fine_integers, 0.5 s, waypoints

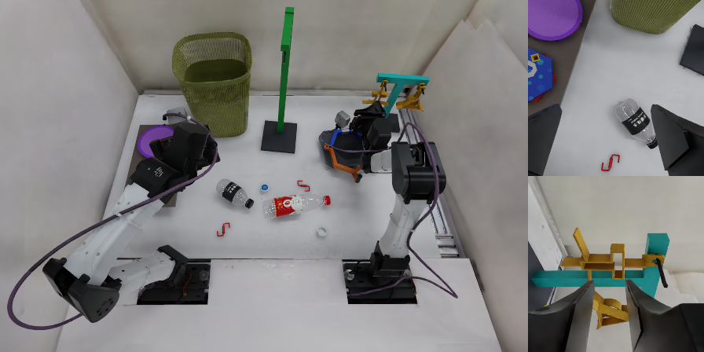R 540 -348 156, 100 -2 -3, 3 -3 100, 33. L 271 236 263, 83 18 -53, 29 -95 12, 90. Camera -190 44 943, 50 -1 -87, -1 -100 0
53951,-34794,15580,12642,12024,12023,3323,27091,23610,26333,-26754,-4864,-15017,8980

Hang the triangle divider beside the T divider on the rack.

52190,-40685,15729,14777,9160,15778,2283,27097,23606,26348,-26749,-4865,-15026,8980
